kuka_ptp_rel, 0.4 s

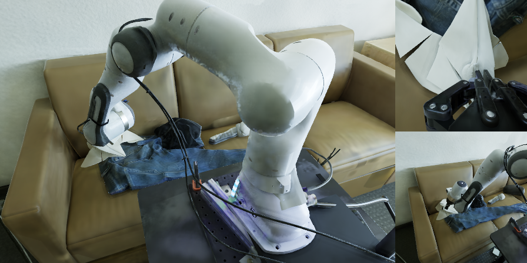R joints 35 76 1 -81 0 181 -14, 602 434 160, 32 24 -92, -73 68 -7, 10. Camera -319 281 918, 72 -24 -65, -32 -95 0

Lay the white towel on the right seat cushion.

PTP_REL {A1 -1.02, A2 -8.99, A3 0.32, A4 -12.09, A5 -0.38, A6 3.06, A7 -0.31}
GRIP(0.0)
